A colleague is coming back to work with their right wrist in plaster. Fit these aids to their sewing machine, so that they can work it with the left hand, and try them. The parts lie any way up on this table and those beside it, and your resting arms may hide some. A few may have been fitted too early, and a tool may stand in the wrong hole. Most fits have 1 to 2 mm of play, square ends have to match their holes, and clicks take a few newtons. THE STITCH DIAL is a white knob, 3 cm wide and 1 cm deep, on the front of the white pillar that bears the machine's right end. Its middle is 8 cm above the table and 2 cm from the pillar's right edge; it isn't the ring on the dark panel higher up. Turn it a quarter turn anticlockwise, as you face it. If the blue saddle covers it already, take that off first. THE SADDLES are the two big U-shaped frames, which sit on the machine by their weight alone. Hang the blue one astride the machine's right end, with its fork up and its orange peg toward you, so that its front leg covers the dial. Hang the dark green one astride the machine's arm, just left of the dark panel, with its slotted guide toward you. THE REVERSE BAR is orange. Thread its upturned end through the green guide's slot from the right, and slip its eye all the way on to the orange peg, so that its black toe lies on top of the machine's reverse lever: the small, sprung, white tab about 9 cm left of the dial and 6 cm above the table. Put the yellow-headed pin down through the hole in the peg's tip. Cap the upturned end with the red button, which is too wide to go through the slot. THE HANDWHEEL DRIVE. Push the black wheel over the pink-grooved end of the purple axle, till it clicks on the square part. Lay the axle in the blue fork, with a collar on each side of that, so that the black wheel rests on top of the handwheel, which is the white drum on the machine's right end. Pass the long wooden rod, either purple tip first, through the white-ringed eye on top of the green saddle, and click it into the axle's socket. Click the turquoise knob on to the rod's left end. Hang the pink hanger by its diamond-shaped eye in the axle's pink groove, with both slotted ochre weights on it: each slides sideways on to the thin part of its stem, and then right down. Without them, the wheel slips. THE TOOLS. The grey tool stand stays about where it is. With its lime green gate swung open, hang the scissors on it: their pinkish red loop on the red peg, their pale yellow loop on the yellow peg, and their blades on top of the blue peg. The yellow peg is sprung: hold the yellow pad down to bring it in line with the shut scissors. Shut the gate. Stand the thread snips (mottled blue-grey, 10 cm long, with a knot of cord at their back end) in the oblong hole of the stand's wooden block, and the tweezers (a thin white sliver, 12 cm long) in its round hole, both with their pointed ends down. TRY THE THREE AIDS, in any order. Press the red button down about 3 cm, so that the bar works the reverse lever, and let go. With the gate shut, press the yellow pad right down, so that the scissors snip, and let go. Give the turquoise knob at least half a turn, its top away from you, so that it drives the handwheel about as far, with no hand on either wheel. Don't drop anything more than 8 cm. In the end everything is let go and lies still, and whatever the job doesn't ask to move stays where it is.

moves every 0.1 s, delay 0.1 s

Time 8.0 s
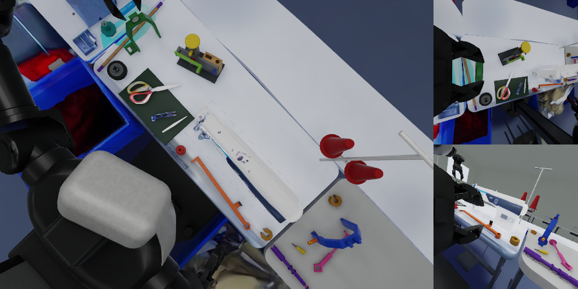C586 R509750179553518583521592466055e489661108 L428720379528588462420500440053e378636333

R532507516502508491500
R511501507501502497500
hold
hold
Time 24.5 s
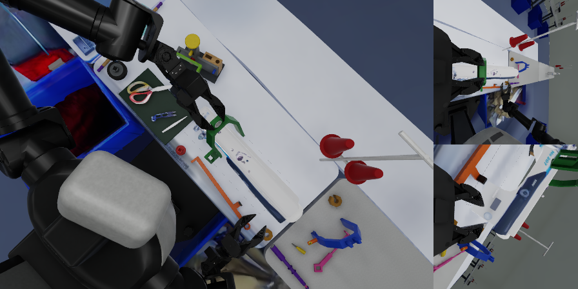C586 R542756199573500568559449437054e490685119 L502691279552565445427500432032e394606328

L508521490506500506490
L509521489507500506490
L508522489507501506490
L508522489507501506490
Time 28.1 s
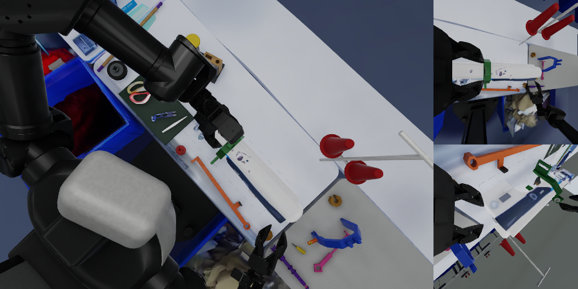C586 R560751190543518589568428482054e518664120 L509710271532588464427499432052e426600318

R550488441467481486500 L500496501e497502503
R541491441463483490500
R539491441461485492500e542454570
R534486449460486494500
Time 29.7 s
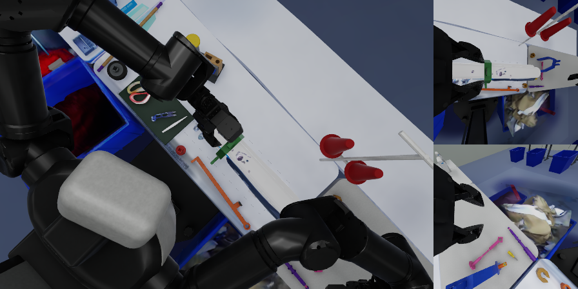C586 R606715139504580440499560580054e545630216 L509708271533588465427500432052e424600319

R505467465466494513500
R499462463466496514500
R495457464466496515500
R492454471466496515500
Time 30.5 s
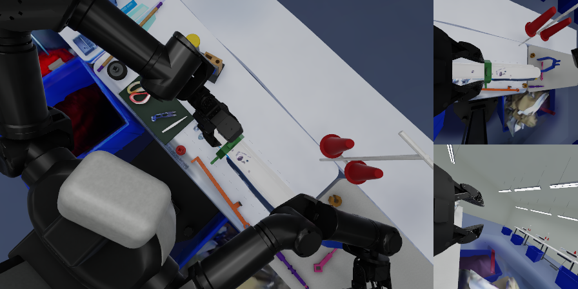C586 R603678117501492400458590492054e546658213 L509708271533588465427500432052e424600319

R502479506468490515500
R510489508468486514500
R513496507468484513500
R515506505469482512500
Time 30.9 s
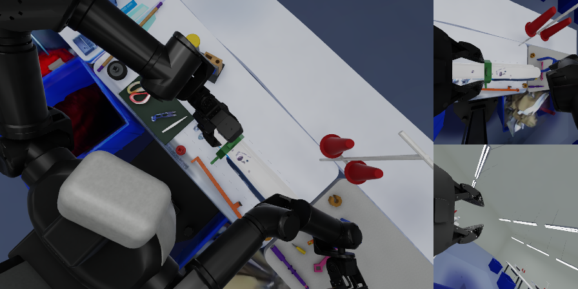C586 R606670120523451416448567447054e538675213 L509708271533588465427500432052e424600319

R516510503469481511500e480549463
R514513502470480511505e481544454
R511514500471480510505
R507513505471479509500
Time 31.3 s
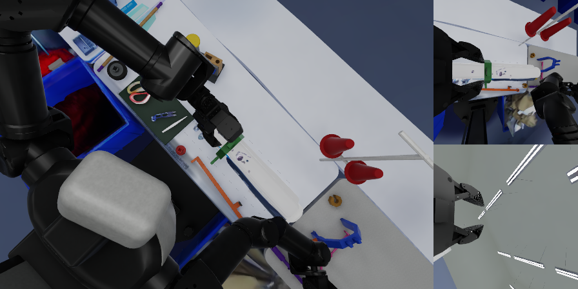C586 R612674122551427454462529412056e530694199 L509708271533588465427500432052e424600319

R506513507472479510500
R503512515472479511500
R499511519472480511500
R498512524472480511500
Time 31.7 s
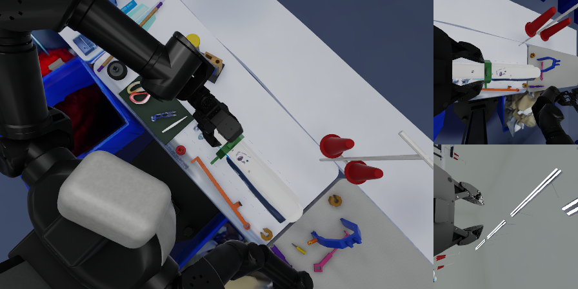C586 R614679127568427503491487401058e521704178 L509708271533588465427500432052e424600319

R499512527473481512500
R502517531473482514500
R504520534473482515500
R509524531473483517500
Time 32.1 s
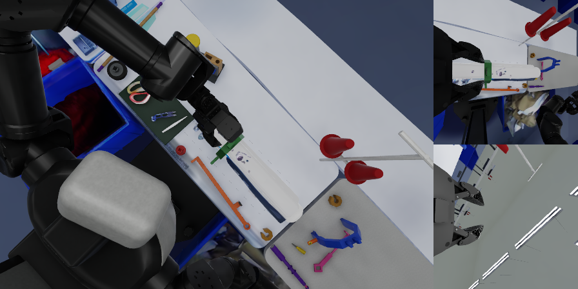C586 R615686140572450547523453415058e516706164 L509708271533588465427500432052e424600319

R512528530472484518500
R515529527472485519500
R518530525473486519500e504481463
R516525521473487519500e505478464
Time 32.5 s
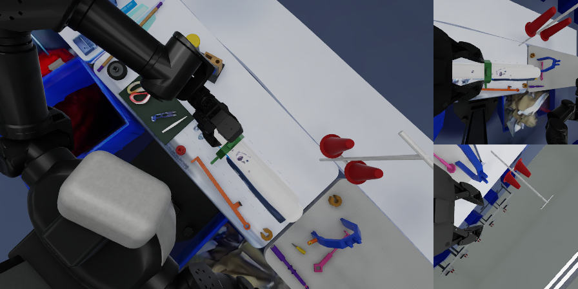C586 R621697152566493575554436446058e516702152 L509708271533588465427500432052e424600319

R511527521471487521500
R504517519472488518500
R500509518473488517500
R493506520473488516500e508473475
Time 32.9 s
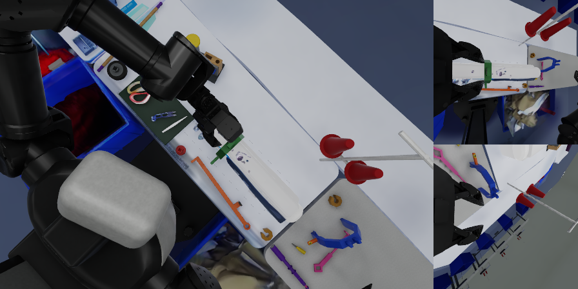C586 R625705160547540579579441482058e519693141 L509708271533588465427500432052e424600319

R488503522473488515500e507469473
R482509524472487516500
R481510526474486515500
R485512528476487514500
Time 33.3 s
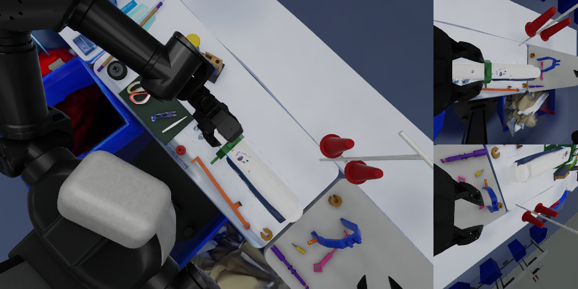C586 R620707169522575563591461515058e524681134 L509708271533588465427500432052e424600319

R488515528477488513500e525453492
R492517525480490511500e525447495
R494523516480492511500
R497521508485496509500
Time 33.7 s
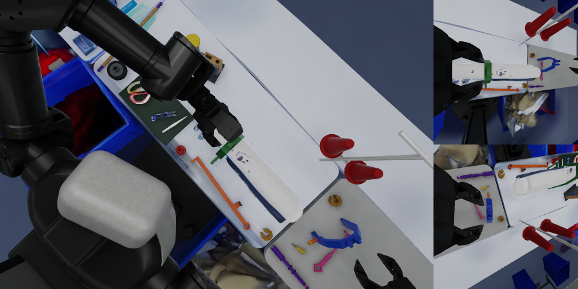C586 R616712181499592540591485538058e534664133 L509708271533588465427500432052e424600319

R501513503488498506500
R502508502492499504500e513489513
R502504503495499503500e509494511
R502501499
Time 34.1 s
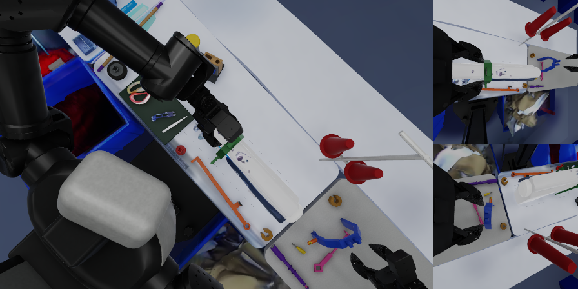C586 R615718184489596525591499542058e541657138 L509708271533588465427500432052e424600319

hold
hold
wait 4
R500506500
R499511502
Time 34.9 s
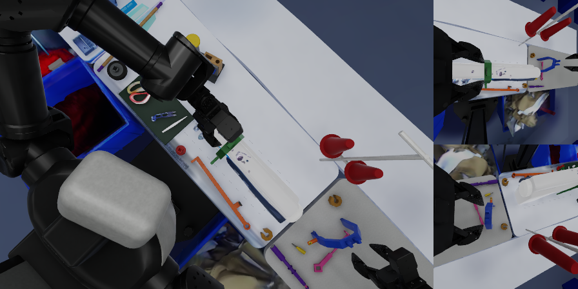C586 R616719184489596524591500542058e542657140 L509708271533588465427500432052e424600319

R498515503
R497516503
R497516503e499499499
R497513502e500497498
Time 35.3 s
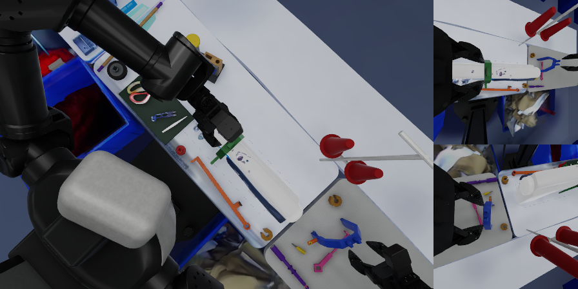C586 R615724185489596524591500542058e542658140 L509708271533588465427500432052e424600319

R498511501
R499511503
R498514504
R498514503
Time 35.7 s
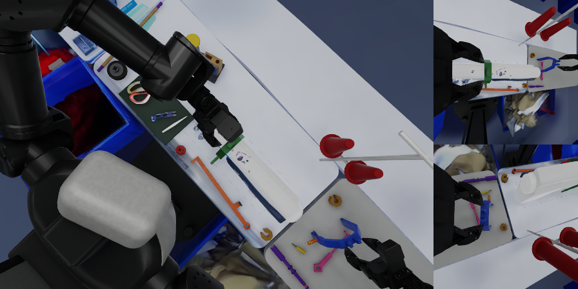C586 R615728186489596524591500542058e542658140 L509708271533588465427500432052e424600319

R498509501
R499504500500501500460
R500502500500501500460
R500500500500500500460
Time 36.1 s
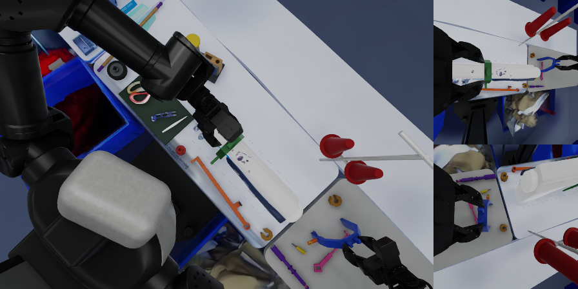C586 R614731186489596524591500542045e542660141 L509708271533588465427500432052e424600319

R500500500500500500461
R500500500500500500461
R500500500500500500461
R500494500
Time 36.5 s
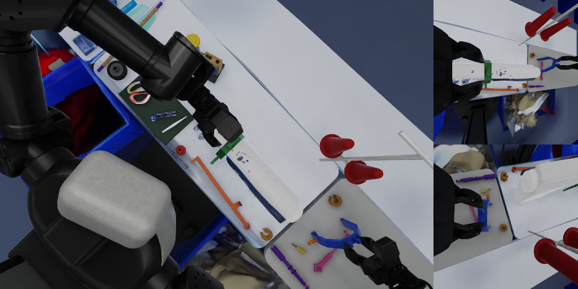C586 R614731186489596524591500542040e542660141 L509708271533588465427500432052e424600319

R500488500
R501488500
R502487501
R501484501
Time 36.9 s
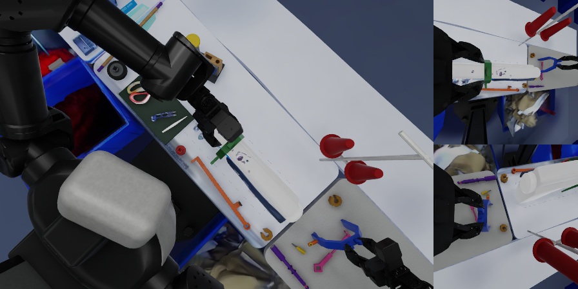C586 R614729186488596524591501542040e542658140 L509708271533588465427500432052e424600319

R502481501e501486496
R502485501e501487497
R502486501
R501485502
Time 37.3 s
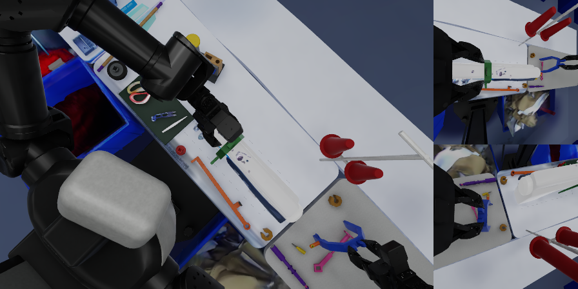C586 R614724186488596524591501542040e542655139 L509708271533588465427500432052e424600319

R502488502
R502493501
R501496501
R501497501
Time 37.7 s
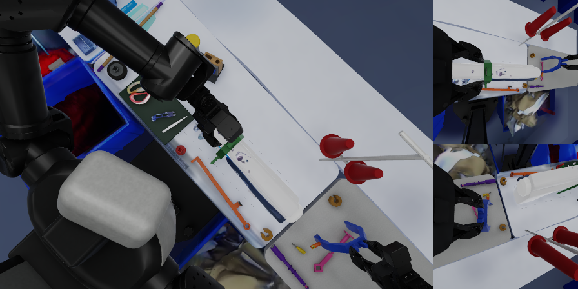C586 R614721186488596524591501542040e542654139 L509708271533588465427500432052e424600319

R502497501
R502497501
R501498501
hold
hold
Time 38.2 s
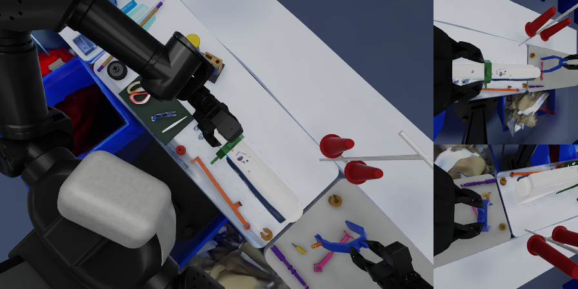C586 R614721186489596524591500542040e542653138 L509708271533588465427500432052e424600319

hold
R492493503500498500490
R485486506500497500490
R474478509499494500490
R466473511499492500490
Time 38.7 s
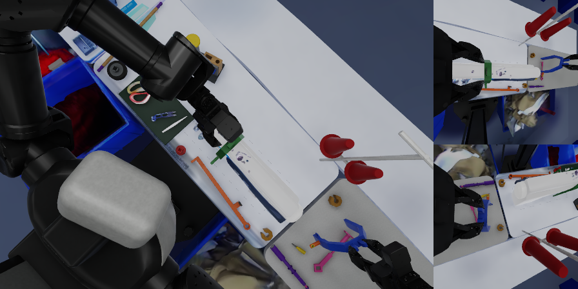C586 R610716189488596525590500544040e541646136 L509708271533588465427500432052e424600319

R461470511498491500490
R460472509497492500490
R459471511498492501490
R461468513500491500490
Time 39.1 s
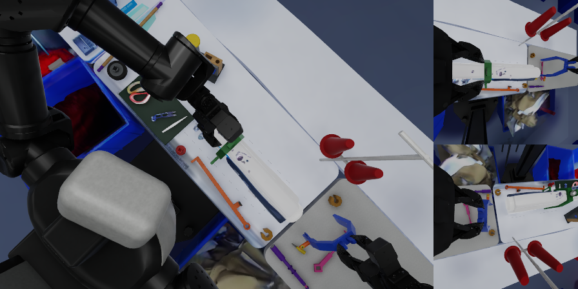C586 R594703194485596522584500554040e535624131 L509708271533588465427500432052e424600319

R462467514500491500490
R462467515500492500490
R464470516500493500490
R466472516501493499490
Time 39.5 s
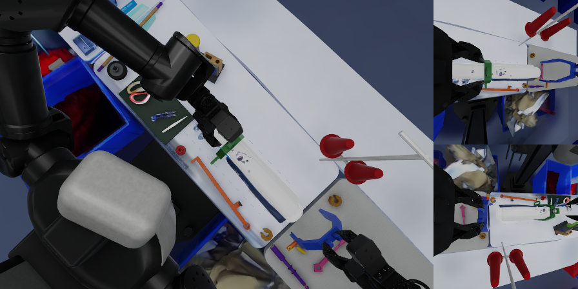C586 R578690200482596520577501564040e529613130 L509708271533588465427500432052e424600319

R470484519501495499490
R474494522
R477500524
R478502523
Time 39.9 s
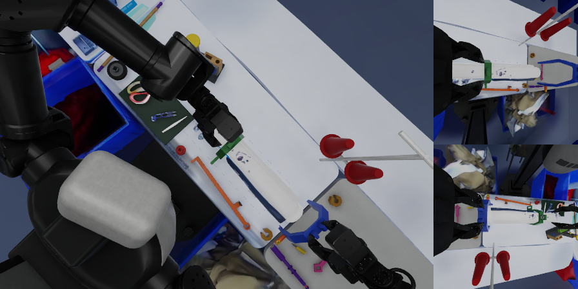C586 R567685209482596520574500568040e526608129 L509708271533588465427500432052e424600319

R482503520
R485503515
R492502508
R497501503
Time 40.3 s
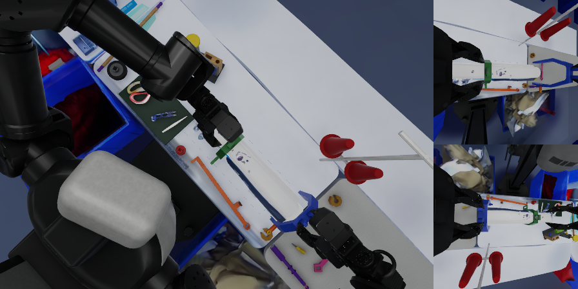C586 R560685215482596520573500568040e527608131 L509708271533588465427500432052e424600319

hold
hold
hold
R501508500
R501514500
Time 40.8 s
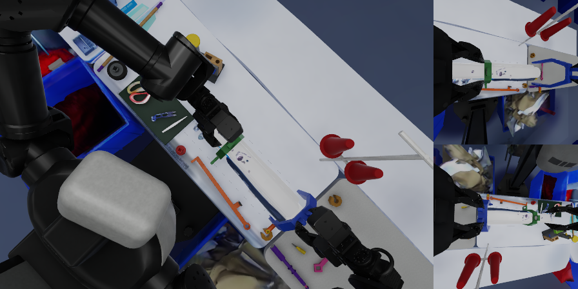C586 R560686216482596520573499568040e528608131 L509708271533588465427500432052e424600319

R499519499
R498521499
R498523499499500501490
R498524499
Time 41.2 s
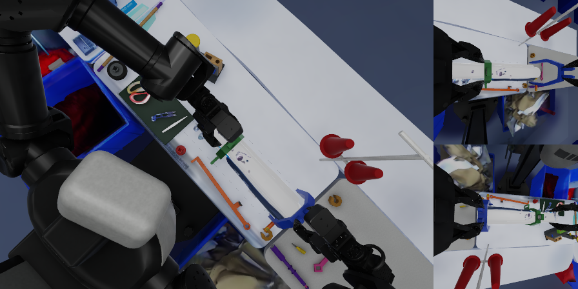C586 R560693216482596520573499568040e529611131 L509708271533588465427500432052e424600319

R498525499
R498525498
R497521499
R497517499
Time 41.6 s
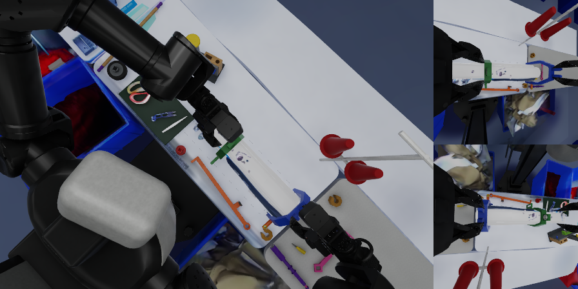C586 R560702216482596520574500568040e532614132 L509708271533588465427500432052e424600319

R498514499
R499514499
R498514500
R498514500
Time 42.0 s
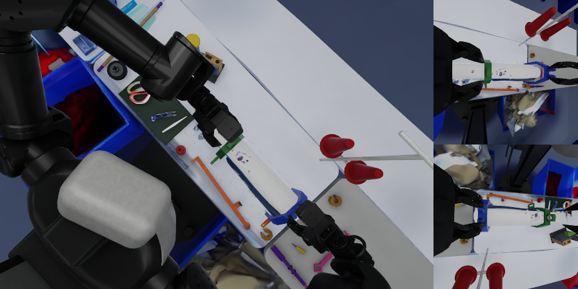C586 R560708216482596520573500568040e533617132 L509708271533588465427500432052e424600319

R499515500
R499516499
R499516499
R500515500
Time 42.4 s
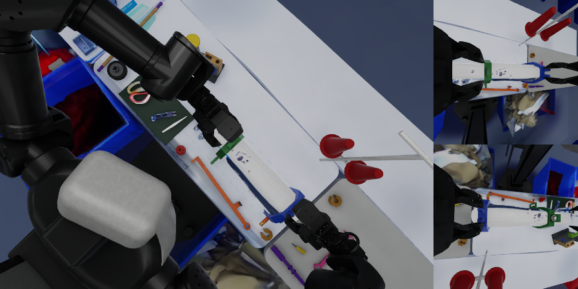C586 R560714216482596520573500568040e535619132 L509708271533588465427500432052e424600319

R500513500
R500511500
R500506500
R500502500
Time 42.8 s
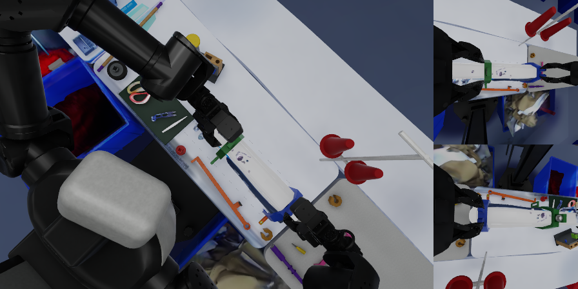C586 R560718216482596520573500568040e536622133 L509708271533588465427500432052e424600319

hold
hold
R500500500500500500523
R500500500500500500523
R500501499500500500520
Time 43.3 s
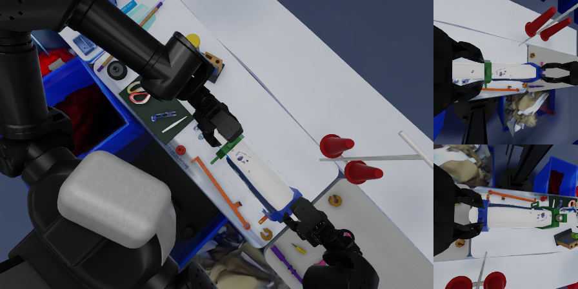C586 R560718216482596520573500568047e536623133 L509708271533588465427500432052e424600319

R500501499500500500509
hold
hold
hold
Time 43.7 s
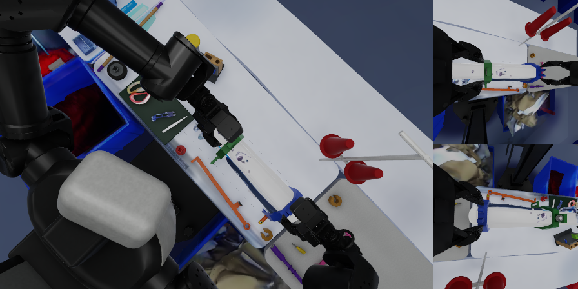C586 R560718216481596520573500568061e536623133 L509708271533588465427500432052e424600319

hold
L495500502501504497489
L490501504502509495489
R501493498 L481501507503514492482
R503485497 L476501509504518488487
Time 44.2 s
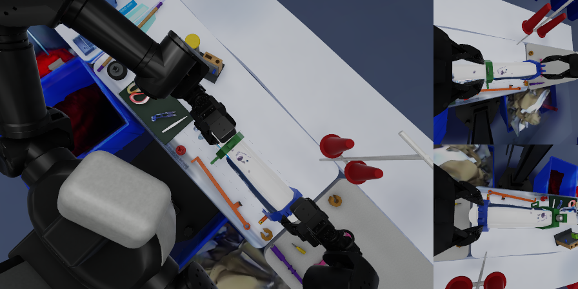C586 R560718216482596520573500568061e536622133 L506708273534587464420507440043e420601321

R505478496 L470503510505519488492
R505475495 L467505510505519488500
R505479495 L465507510506519488500
R504483496 L462510511507519489500
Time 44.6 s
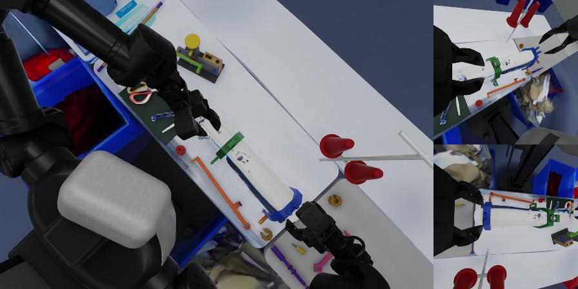C586 R562710214482596520573500568061e533617132 L495709277539583460409528468033e402606327

R501492498 L460512511508519489500
R501497500 L459514512509518489500e444528503
L459517510511517491500e447528499
L461519508512516491500
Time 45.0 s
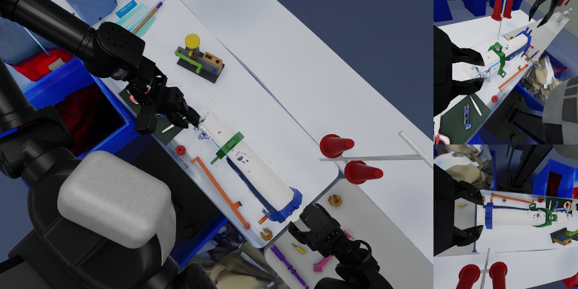C586 R562706213482596520573500568061e532615131 L479715282541582461411545501033e382615329

L464523506514517493500
L466528506515516495500
L471531505517516498500
L474534503518515500500
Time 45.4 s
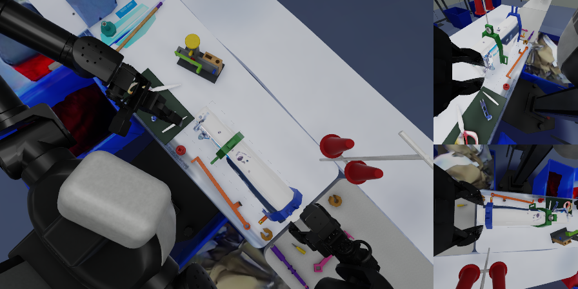C586 R562706213482596520573500568061e532615131 L465725286541586471421550535033e371620328

L477536501518516503500e520505509
L478538498518515505500e529511513
L483536499519515505500
L481537496518515507500
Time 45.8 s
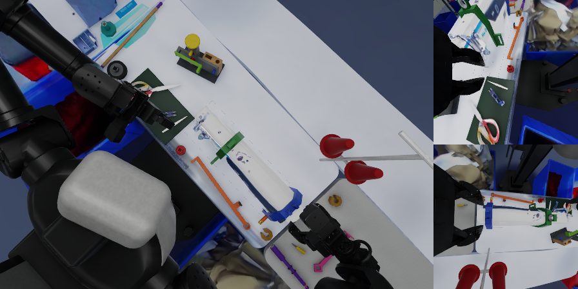C586 R562706213482596520573500568061e532615131 L457740289534593490430532564033e380623331

L484536497517514508500
L485535496516512508500
L490532497512510506500e543534505
L492530496508508505500e531533501
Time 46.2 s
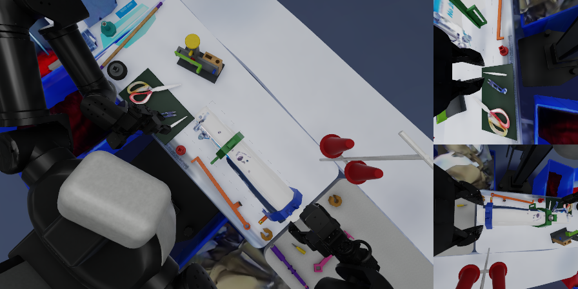C586 R562706213482596520573500568061e532615131 L451754290524597509442507581033e402631336

L499524501505504503500
L502520500
L503510502
L501503500
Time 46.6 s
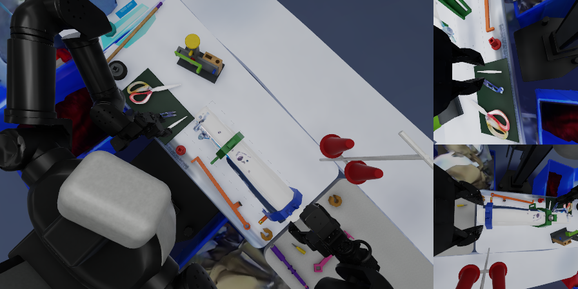C586 R562706213482596520573500568061e532615131 L450763290521597514446500584033e410640336

hold
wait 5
L502506502
L505511503
L505513503500500499500
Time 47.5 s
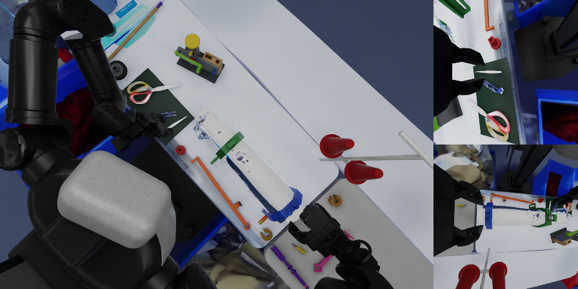C586 R562706213482596520573500568061e532615131 L451765290521597514446500584033e411641336

L505513502
L503514502
L503510501
L502509501
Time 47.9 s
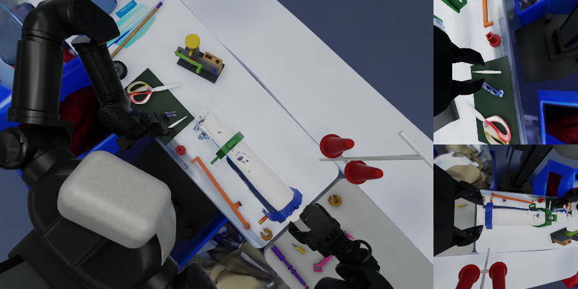C586 R562706213482596520573500568061e532615131 L453770291522596514446500584033e413645335

L503511501
L503513502
L503513502
L501507501500500500468
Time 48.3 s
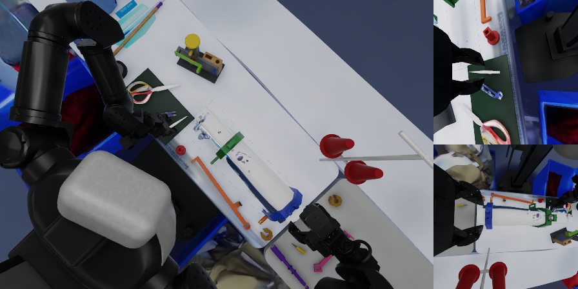C586 R562706213482596520573500568061e532615131 L454774292522596514446500584033e415648335

L500502500500500500468
L500500500500500500477
L500500500500500500492
L500500500500500500492
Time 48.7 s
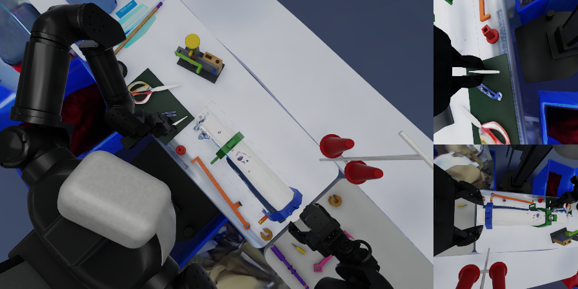C586 R562706213482596520573500568061e532615131 L454775292522597514446500584009e415649335

L500500500500500500492
L500494500
L500488500
L500489500
L499489501
L498487501
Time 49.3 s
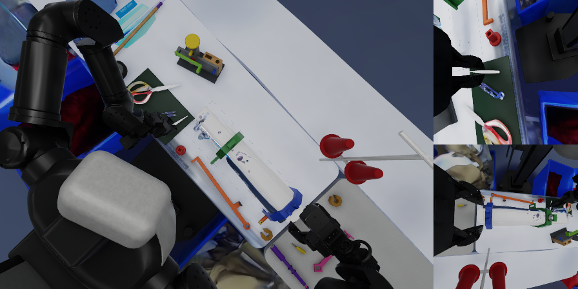C586 R562706213482596520573500568061e532615131 L455772292523596514446501584009e415646335

L499485501
L498486501
L498486501
L498485501
